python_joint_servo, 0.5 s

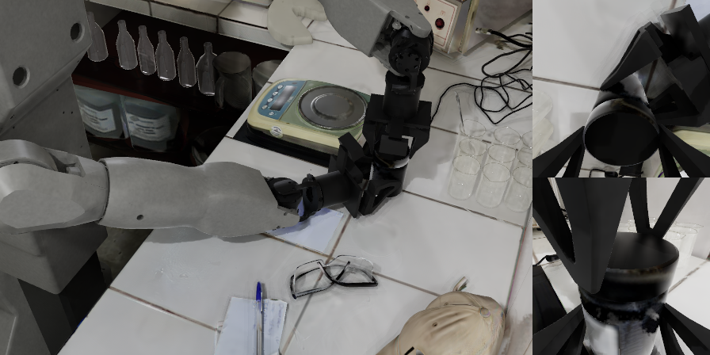R joints -18 5 52 49 -12 20 3, 560 303 36, 64 77 -8, 77 -64 1, 62. L joints 37 50 -56 -87 -22 41 75, 565 306 96, 0 0 -100, -98 -20 0, 63. Torso joints -97. Base. Head 0 59. Camera 728 -557 859, -31 65 -70, 90 43 0
right.servo_j([-0.322, 0.093, 0.914, 0.863, -0.202, 0.347, 0.059])
right.gripper.move(0.062)
left.servo_j([0.638, 0.872, -0.976, -1.512, -0.380, 0.710, 1.305])
left.gripper.move(0.063)
torso.move(-0.097)
base.move(0.000, 0.000, 0.000)
head.move(0.000, 1.036)

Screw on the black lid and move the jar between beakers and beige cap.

right.servo_j([-0.323, 0.091, 0.915, 0.869, -0.204, 0.342, 0.057])
right.gripper.move(0.022)
left.servo_j([0.707, 0.890, -1.076, -1.510, -0.454, 0.175, 1.325])
left.gripper.move(0.062)
